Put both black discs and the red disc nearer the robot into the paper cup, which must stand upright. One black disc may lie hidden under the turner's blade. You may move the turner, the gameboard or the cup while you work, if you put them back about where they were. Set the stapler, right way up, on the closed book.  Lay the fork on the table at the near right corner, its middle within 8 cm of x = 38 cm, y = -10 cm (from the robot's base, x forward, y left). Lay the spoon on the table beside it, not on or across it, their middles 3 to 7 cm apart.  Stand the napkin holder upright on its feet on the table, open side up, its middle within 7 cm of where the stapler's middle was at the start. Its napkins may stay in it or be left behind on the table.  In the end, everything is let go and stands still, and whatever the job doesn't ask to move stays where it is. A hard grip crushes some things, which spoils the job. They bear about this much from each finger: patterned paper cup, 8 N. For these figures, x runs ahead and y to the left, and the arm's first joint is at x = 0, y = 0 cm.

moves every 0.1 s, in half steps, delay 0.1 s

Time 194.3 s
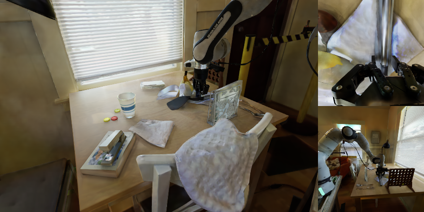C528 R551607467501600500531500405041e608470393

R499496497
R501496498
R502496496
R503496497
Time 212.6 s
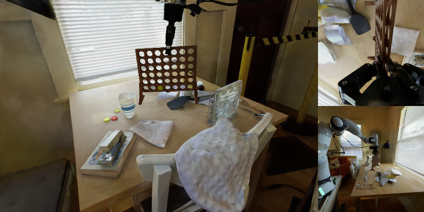C528 R507538435484599503487501401015e617451369

R491550496
R484540496498496504490e493510517
R483534495496496505490e492510519
R486522498497496503490
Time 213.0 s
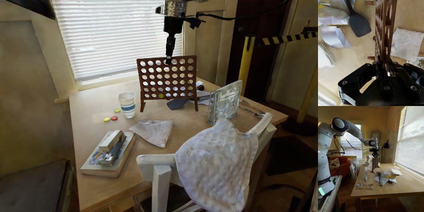C528 R507547435485599504487502401015e615453370

R490520504
R489516506
R485514505
R485514505
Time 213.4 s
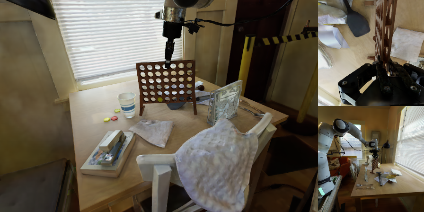C528 R506551435485599503488501401015e613454371

R485512505
R487512505
R487512505
R489508506
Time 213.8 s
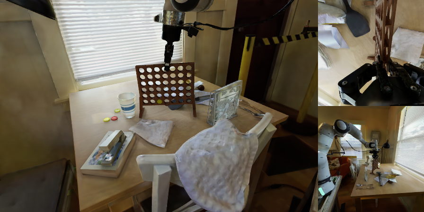C528 R505554435485599503488502401015e612455371

R489504506
R490502504497498503530
R490502504497498503530
R490502503497498503529
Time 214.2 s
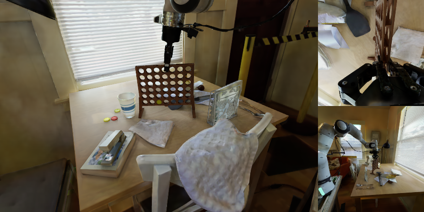C528 R505555435484599504488502401019e612455372

R493502501497498503521
R493502501497498501513
R495502502
R495502502
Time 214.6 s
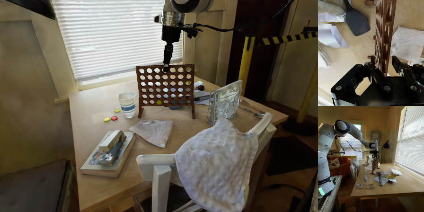C528 R504554435483599503488501401045e612455372

R496504500
R496504498
hold
hold
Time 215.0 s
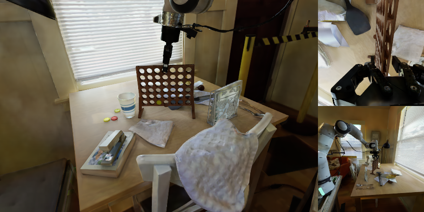C528 R503555436483599503489501401045e612456373

hold
R503498497
R505498498
R505498498
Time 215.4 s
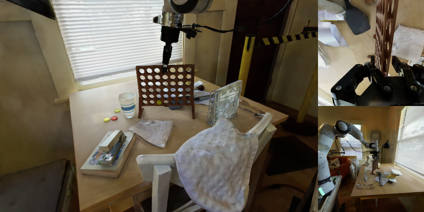C528 R503555435483599503489501401045e611456373

R503498499
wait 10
R507474499
R512450498
R516424498
R520406498
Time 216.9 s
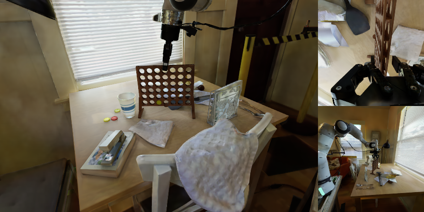C528 R503552435483599502489500401045e612455372

R520408498
R520416498
R515448500
R510476502
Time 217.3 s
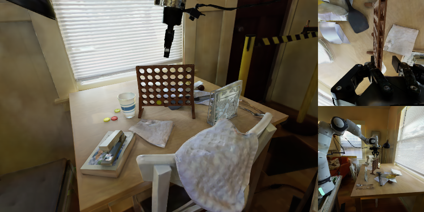C528 R506538434482598501489499401045e617452371

R507498505
R504508506
R503508508
R502508505
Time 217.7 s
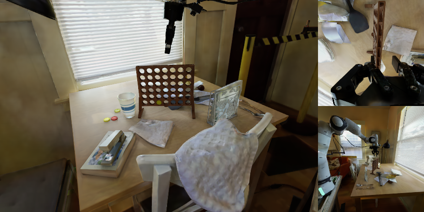C528 R507535434483598501489499401045e618451370

R501506503
hold
hold
hold
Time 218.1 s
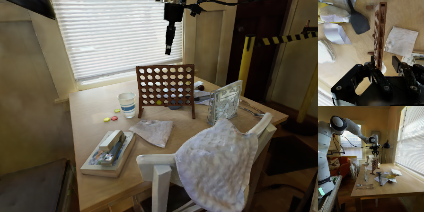C528 R507536435484599502489501401045e618451370

hold
hold
hold
hold
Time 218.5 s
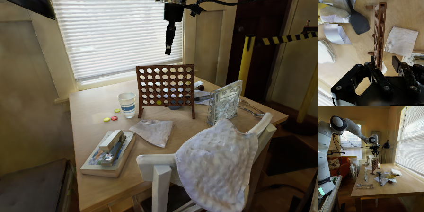C528 R507536435484599502489501401045e618451370

hold
hold
hold
hold
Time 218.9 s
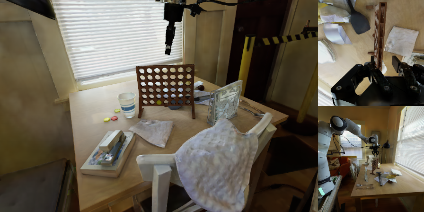C528 R507536435484599503488501401045e618451370

hold
hold
hold
hold
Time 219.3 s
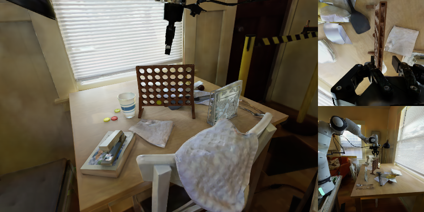C528 R507536435484599503488501401045e618451370

hold
hold
hold
hold
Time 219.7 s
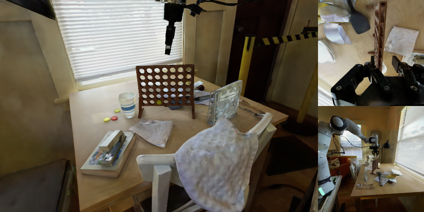C528 R507536435484599503488501401045e618451370

done
